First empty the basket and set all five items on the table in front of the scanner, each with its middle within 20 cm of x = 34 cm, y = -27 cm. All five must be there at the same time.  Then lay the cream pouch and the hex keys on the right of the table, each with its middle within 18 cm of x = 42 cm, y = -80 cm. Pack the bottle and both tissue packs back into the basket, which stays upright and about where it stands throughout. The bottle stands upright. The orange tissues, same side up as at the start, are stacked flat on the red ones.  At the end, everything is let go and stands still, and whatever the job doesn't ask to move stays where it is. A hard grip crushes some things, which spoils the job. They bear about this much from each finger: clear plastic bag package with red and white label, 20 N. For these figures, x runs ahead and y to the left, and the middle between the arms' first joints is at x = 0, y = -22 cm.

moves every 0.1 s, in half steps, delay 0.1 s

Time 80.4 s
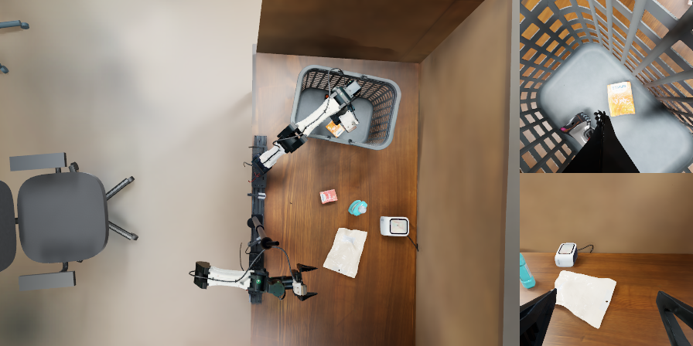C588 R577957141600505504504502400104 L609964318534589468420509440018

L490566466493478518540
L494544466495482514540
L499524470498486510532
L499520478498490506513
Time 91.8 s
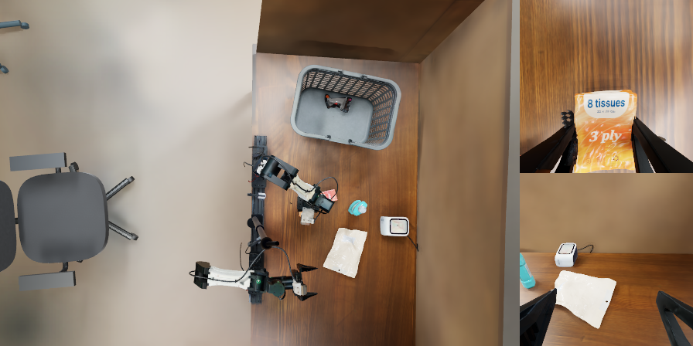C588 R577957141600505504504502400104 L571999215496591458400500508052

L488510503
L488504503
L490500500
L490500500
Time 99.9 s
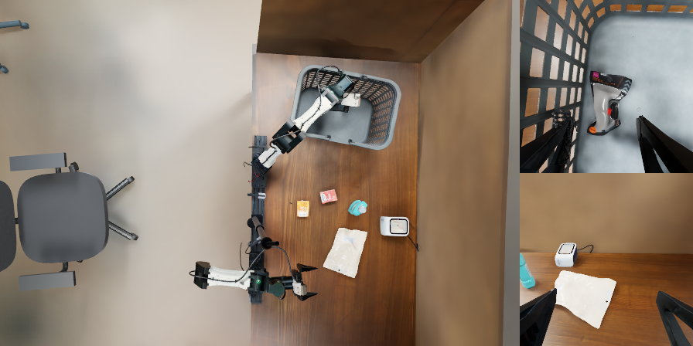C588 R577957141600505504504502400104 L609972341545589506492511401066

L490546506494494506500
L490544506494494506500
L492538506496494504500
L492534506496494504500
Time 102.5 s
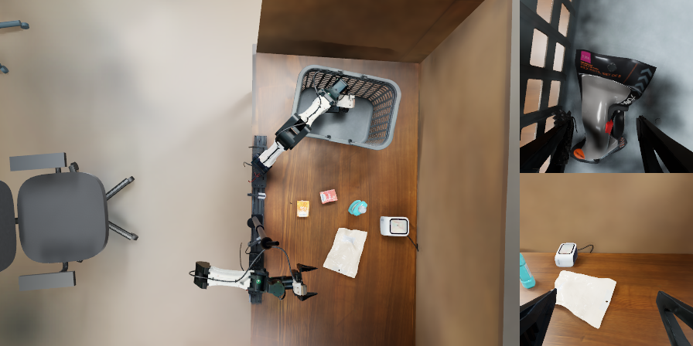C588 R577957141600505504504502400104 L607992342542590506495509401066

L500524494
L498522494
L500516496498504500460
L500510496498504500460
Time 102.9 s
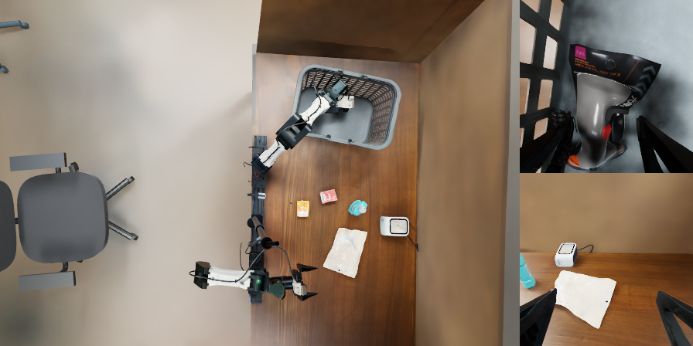C588 R577957141600505504504502400104 L607995342542591506495509401045

L500506496498504500460
L500506496498504500463
L500506496498504500463
L500506496498504500463
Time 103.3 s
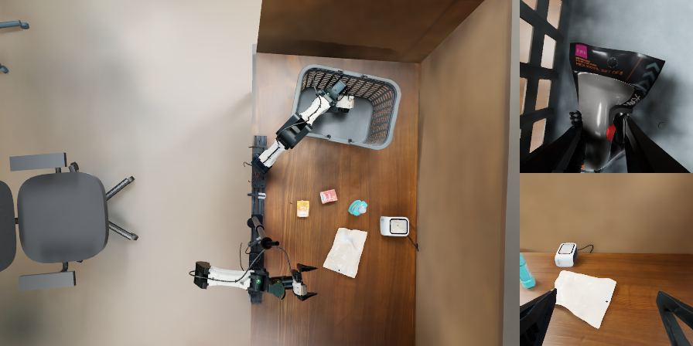C588 R577957141600505504504502400104 L607995342542591506495509401039

L500506496
L500506496
L500506498
L500506498
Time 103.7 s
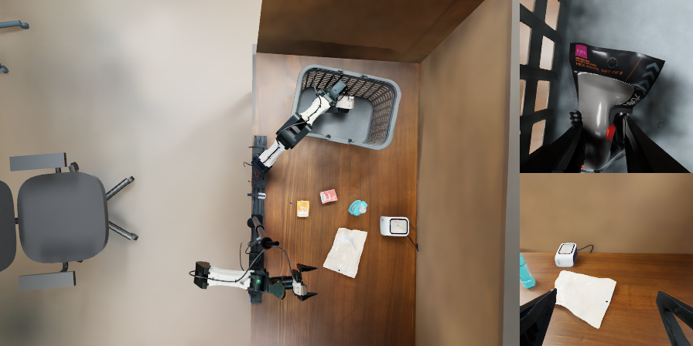C588 R577957141600505504504502400104 L607995342542590505493509401039

L500504498
L500504500
L500504500
L500504500
L500478500
L500454500
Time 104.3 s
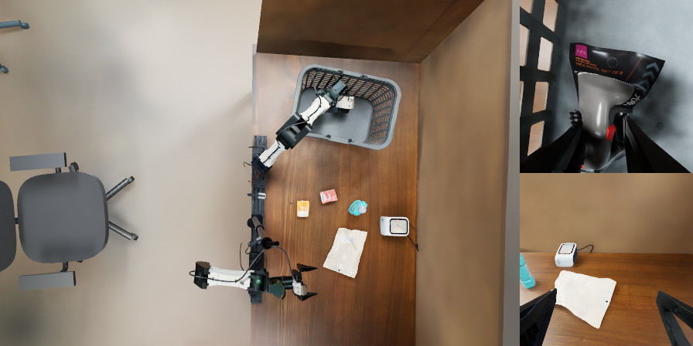C588 R577957141600505504504502400104 L607995342542591504493508401039

L502406496
L508360498508500494490
L520320493515500487490
L528336503521500481490
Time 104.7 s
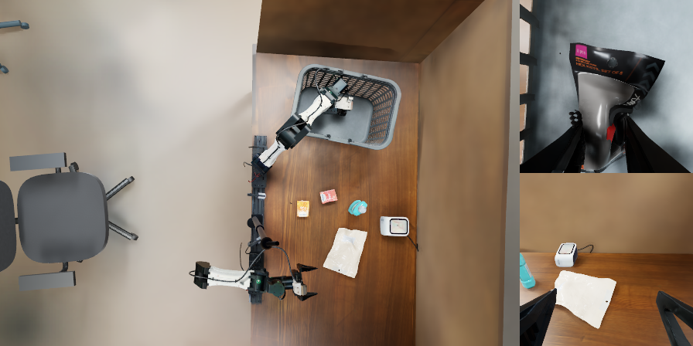C588 R577957141600505504504502400104 L602989337533594495492497400039

L528320495525500479490
L524360491521500483490
L519348471519500485490
L516326457521500485490
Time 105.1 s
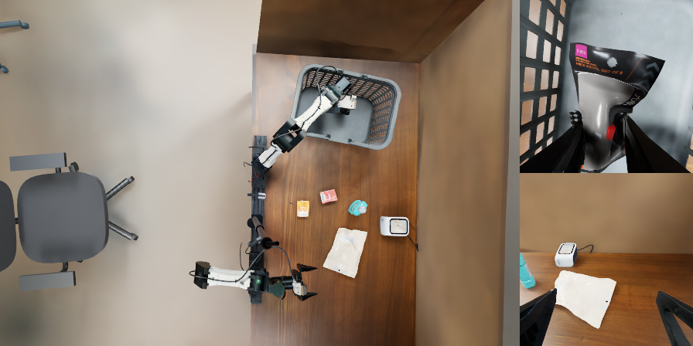C588 R577957141600505504504502400104 L603974336536593497492500400039

L517344467521500483490
L518330461525498479490
L506328448521496483490
L506358456521498485490
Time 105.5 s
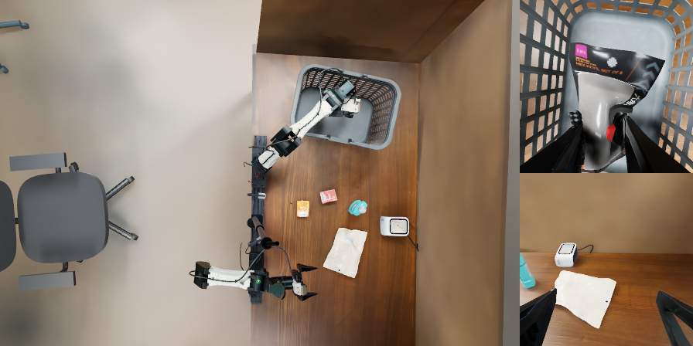C588 R577957141600505504504502400104 L603961329536593498492501400039

L506348450525498479490
L493342434521496481490
L496364446519496483490
L497360442523496479490
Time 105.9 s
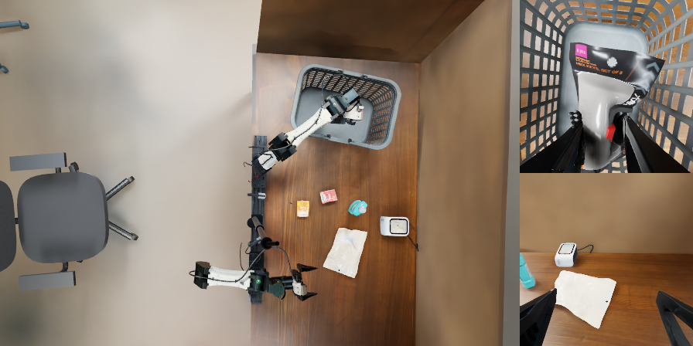C588 R577957141600505504504502400104 L604944319537593501491505401039

L487368433521494481490
L482376417519494483490
L482380415519494479490
L478390417519494481490
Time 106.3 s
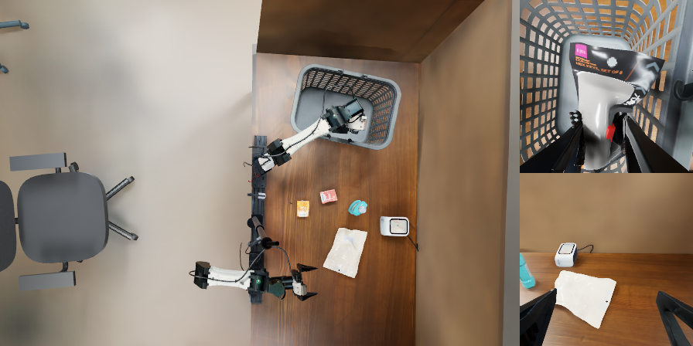C588 R577957141600505504504502400104 L603934308538593504490508401039

L479408439517494483490
L479422439515492483490
L475434431515492483490
L470438415513494485490
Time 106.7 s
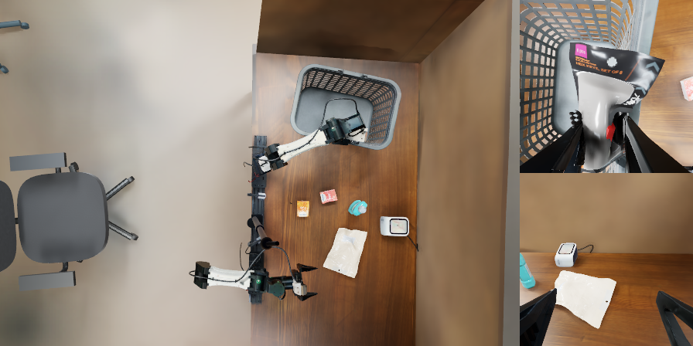C588 R577957141600505504504502400104 L602929298538592506490511401039

L464454410509494488490
L462470416510492492490
L464480420508492492490
L466486423508492492490
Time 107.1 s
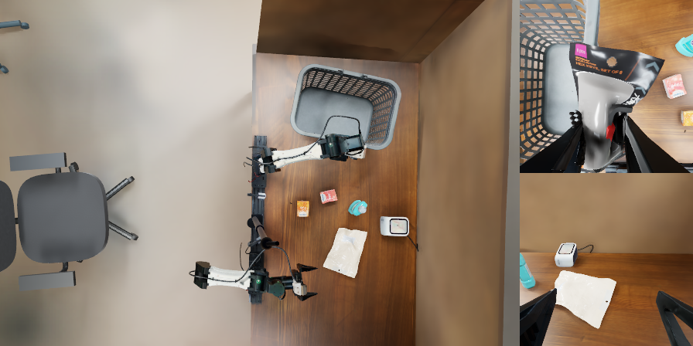C588 R577957141600505504504502400104 L600929281537593506487512402039

L467488425508492490490
L469488427507492488490
L471490429505490486490
L471492431505490484490
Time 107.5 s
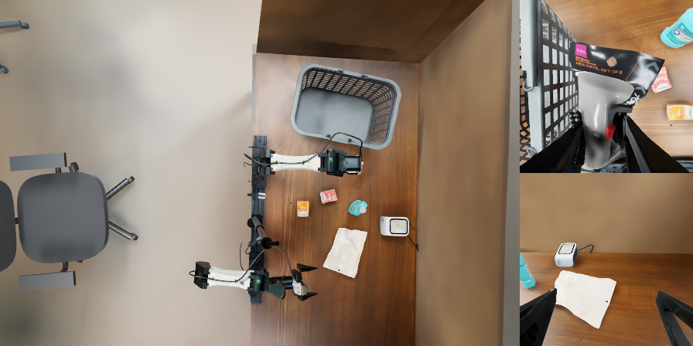C588 R577957141600505504504502400104 L596933266533594507484513402039

L473494435505490484490
L473498437503492484490
L473500437503492484490
L473500437501492484490
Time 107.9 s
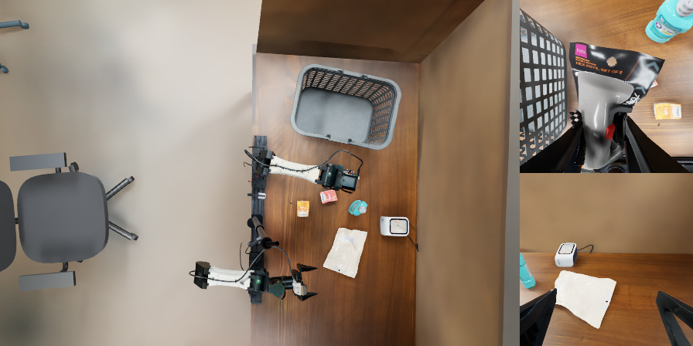C588 R577957141600505504504502400104 L593940253531595507483513402039

L475500437501492482490
L475502439499492480490
L475504441499492482490
L475504443499492482490
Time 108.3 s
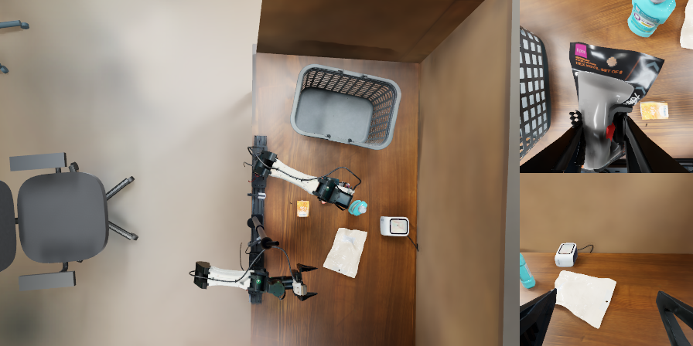C588 R577957141600505504504502400104 L590946240531595507482514403039

L479506441499492480490
L479510439499494482490
L479516441499494484490
L481522441499494484490
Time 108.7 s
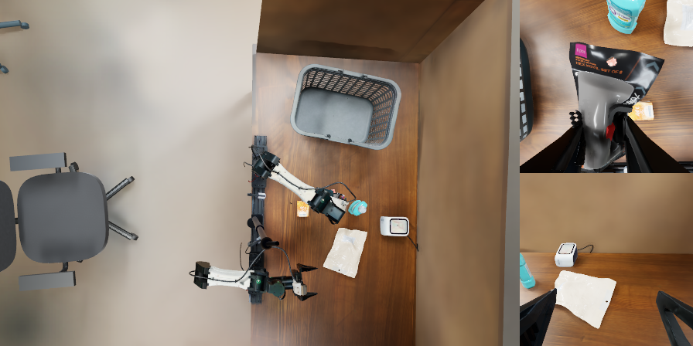C588 R577957141600505504504502400104 L586952229533594506481513403039

L483524441499494486490
L481524439497494484490
L483524439497494484490
L481524441497496484490
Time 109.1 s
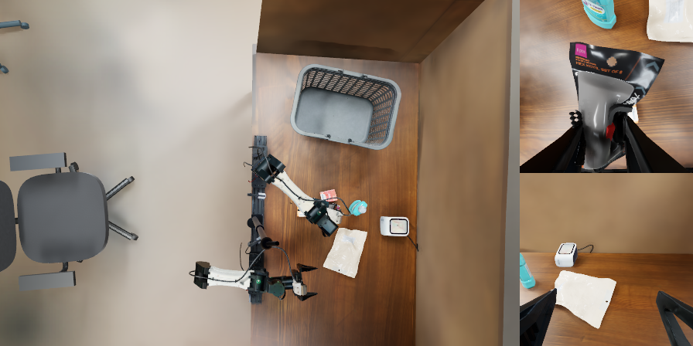C588 R577957141600505504504502400104 L582960217533594505480513403039

L481524441497496484490
L481526441497496484490
L481526441495496482490
L481528443495496482490
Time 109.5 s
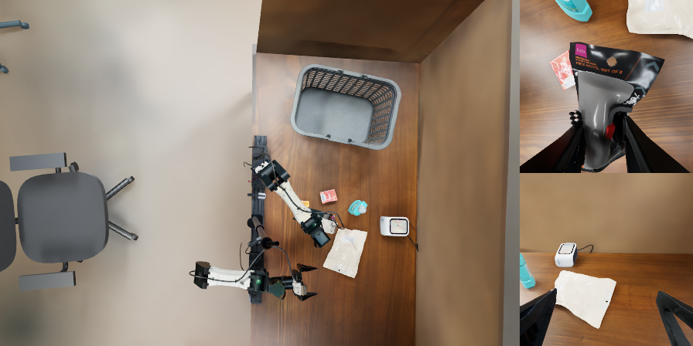C588 R577957141600505504504502400104 L579968207534594505479512403039

L479530445495496484490
L481530445495496484490
L484534447495498484490
L484536449495498482490
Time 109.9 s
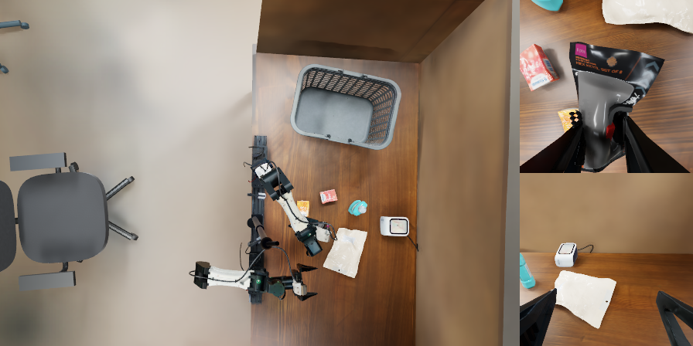C588 R577957141600505504504502400104 L575979196536593503478511403039

L484536453495498482490
L486540463495498484490
L491538470495496484490
L495532478497496484490
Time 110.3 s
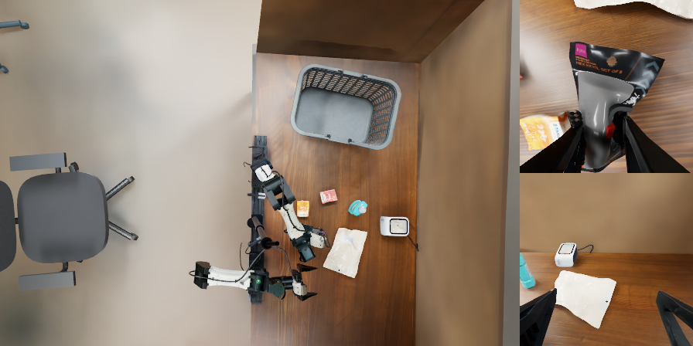C588 R577957141600505504504502400104 L572991189537593501478510403039

L497522482497498484490
L499506486497498484490
L502498490497498486490
L504496490495498484490
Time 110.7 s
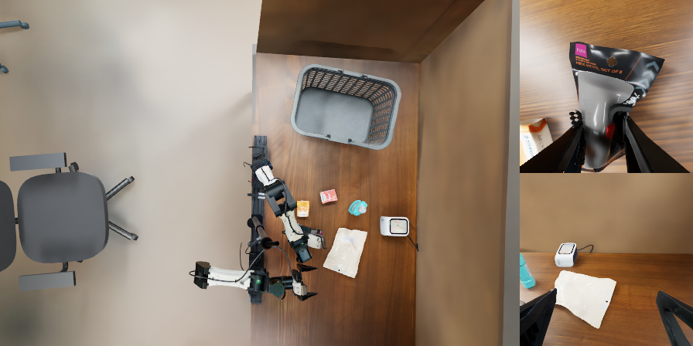C588 R577957141600505504504502400104 L571998187537593502478511403039

L504496492495500486490
L502494496497500486490
L502490494497500486490
L500496496497500488490
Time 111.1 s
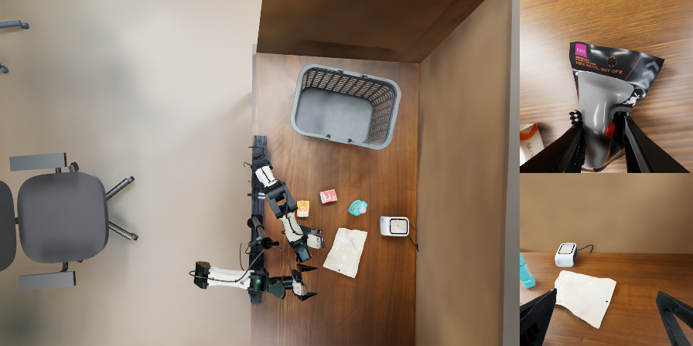C588 R577957141600505504504502400104 L572999187539592501479510403039

L498502496497500488490
L496504498500500490490
L492502500502500494490
L490500502
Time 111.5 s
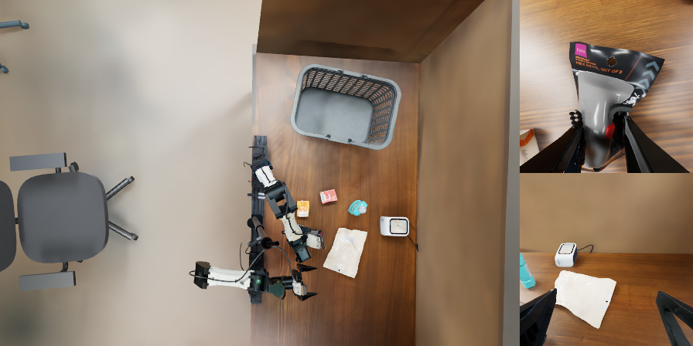C588 R577957141600505504504502400104 L573999186542591500480510403039

L490500500
L490500500
L490500500
L490500500
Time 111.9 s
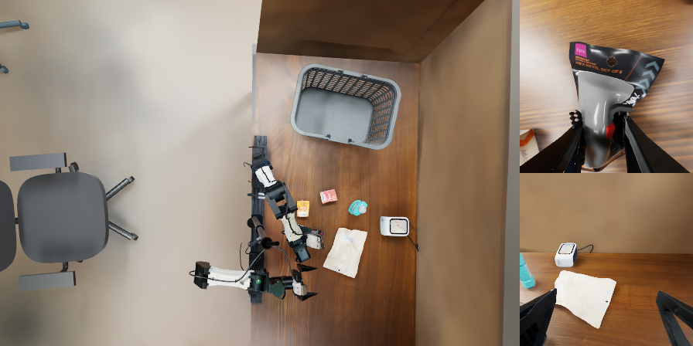C588 R577957141600505504504502400104 L573999186542591501480510403039

L492500502
L492500502
L492500502
L492500500500502500532
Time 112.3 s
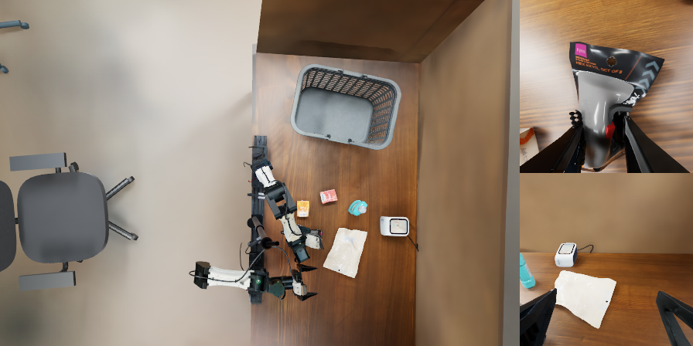C588 R577957141600505504504502400104 L573999186544590501481511402039

L494500500500504500532
L492500500500504502525
L500492494
L500492494
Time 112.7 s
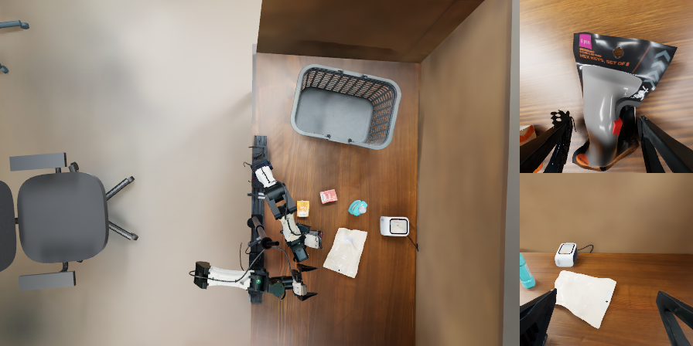C588 R577957141600505504504502400104 L572999187543590502480512403069

L500492494
L500462494
L500432494
L506384496494500500514
L519340485486498495513
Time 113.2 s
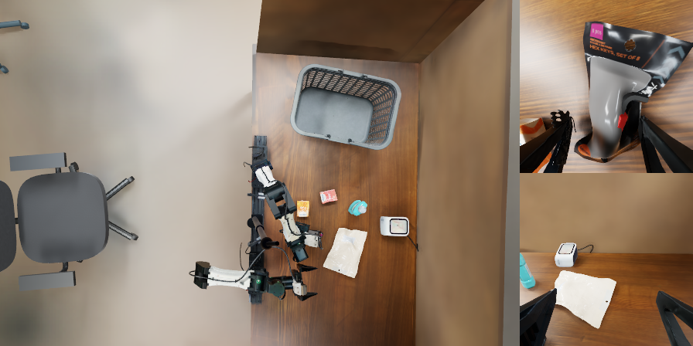C588 R577957141600505504504502400104 L569999192538592510479519404077

L530350465475498489506
L549358486471490489500
L555374527480484495500
L566388551482476499500
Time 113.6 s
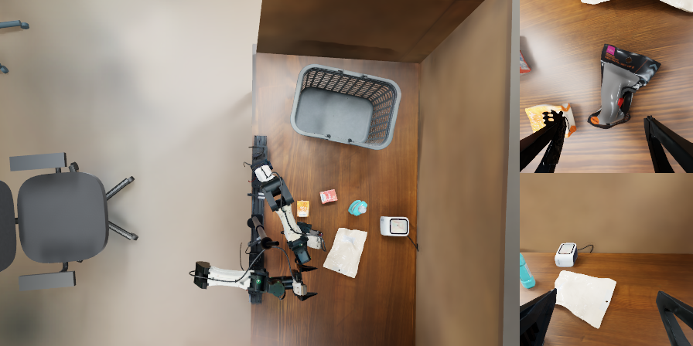C588 R577957141600505504504502400104 L571985193537593509482516403082

L572396549478476495500
L568410549478478495500
L552428532482486495500
L552436536482484495500
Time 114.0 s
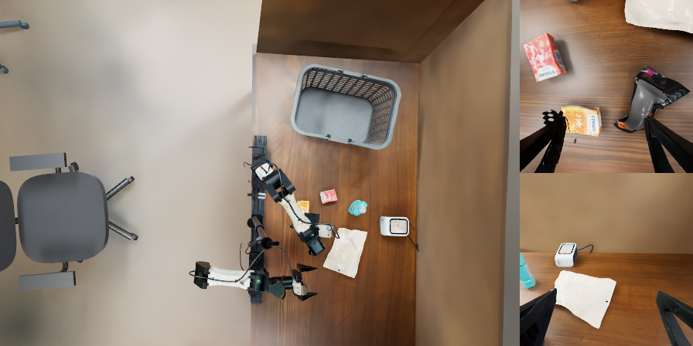C588 R577957141600505504504502400104 L579978203533594510496512401082

L554442544482482495500
L563442559482478497500
L561450567484478497500
L559462569486480497500
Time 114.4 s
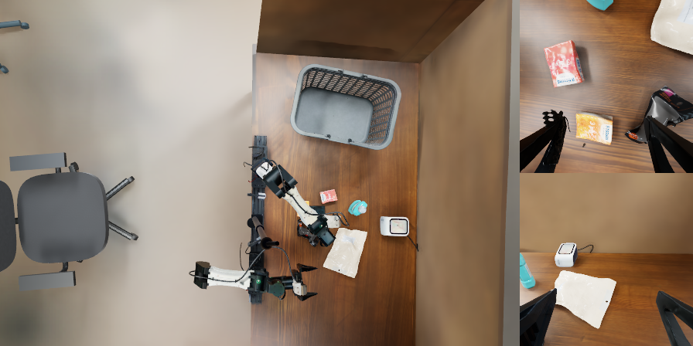C588 R577957141600505504504502400104 L586976212528595510508508401082

L555468570486480497500
L547482568488482499500
L543490560490484496500
L538492548490488494500
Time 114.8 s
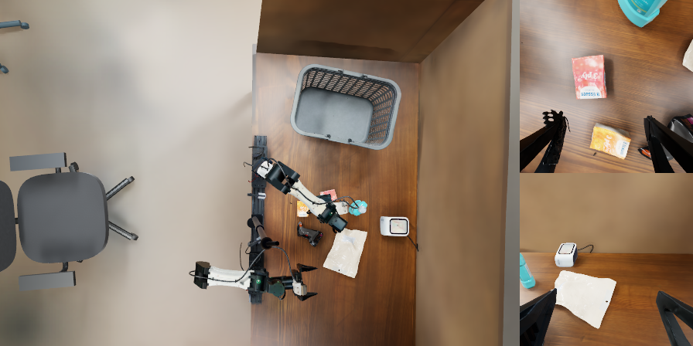C588 R577957141600505504504502400104 L593979224522597511520506402082

L534492540492490494500
L530490533494492494500
L523494521494496492500
L519500513496498492500
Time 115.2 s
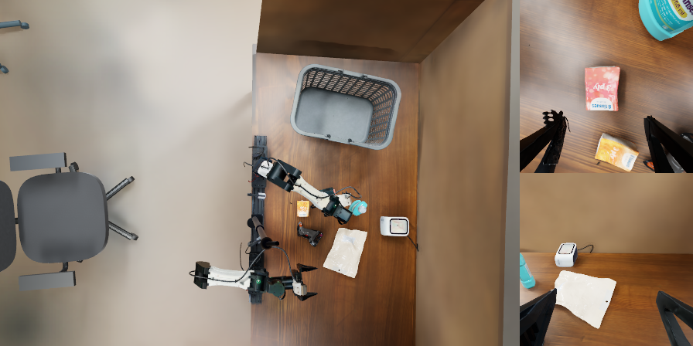C588 R577957141600505504504502400104 L596981228522597509525504403082

L512500509498500494500
L514498509498500494500
L516500509498500494500
L516502509498498494500
